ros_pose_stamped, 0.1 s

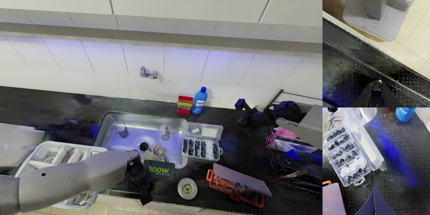R 515 -275 210, 31 38 -87, 76 -65 -1, 0. L 295 140 16, -28 -12 -95, -41 91 0, 13. Base. Head 0 54. Camera 160 59 820, 60 0 -80, 0 -100 0
right_pose: {position: {x: 0.5147, y: -0.2752, z: 0.2096}, orientation: {x: -0.879, y: -0.405, z: -0.227, w: 0.109}}
right_gripper: {position: 0.0000}
left_pose: {position: {x: 0.2950, y: 0.1403, z: 0.0163}, orientation: {x: 0.208, y: -0.966, z: 0.032, w: 0.150}}
left_gripper: {position: 0.0132}
base: {forward: 0.0000, left: 0.0000, turn_left: 0.000}
head: {pan: 0.000, tilt: 0.938}

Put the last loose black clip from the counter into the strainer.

right_pose: {position: {x: 0.5146, y: -0.2753, z: 0.2096}, orientation: {x: -0.879, y: -0.405, z: -0.227, w: 0.110}}
left_pose: {position: {x: 0.2938, y: 0.1391, z: 0.0177}, orientation: {x: 0.208, y: -0.966, z: 0.032, w: 0.150}}
left_gripper: {position: 0.0101}
